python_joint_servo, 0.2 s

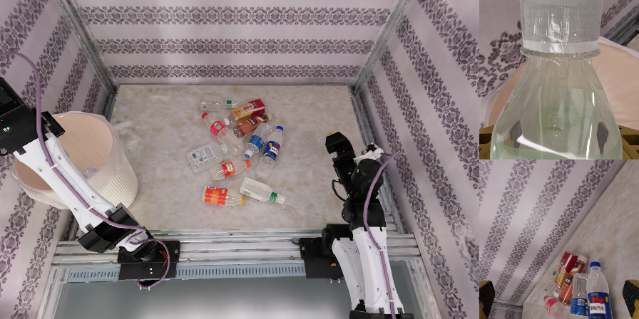R joints -1 25 29 -14 -5 60, 258 -297 263, 98 6 -18, -12 -50 -85, 92. L joints 42 79 114 -83 -4 0, 214 513 389, 44 52 -73, 72 -69 -6, 54. Camera -181 25 950, 49 -3 -87, -3 -100 2
right.servo_j([-0.025, 0.431, 0.509, -0.250, -0.095, 1.039])
right.gripper.move(0.092)
left.servo_j([0.734, 1.385, 1.998, -1.445, -0.065, -0.006])
left.gripper.move(0.054)

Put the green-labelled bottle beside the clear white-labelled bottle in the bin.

right.gripper.move(0.093)
left.servo_j([0.754, 1.396, 2.047, -1.435, -0.085, 0.052])
left.gripper.move(0.030)
